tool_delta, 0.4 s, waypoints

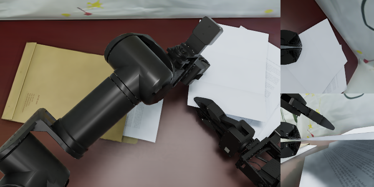R 151 834 249, -62 21 76, -11 93 -35, 2. L 172 832 365, 48 77 42, 67 -1 -74, 0. Camera 890, 0 95 31, 100 0 0

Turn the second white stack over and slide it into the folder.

R471417490532497465498 L427411417511504490500
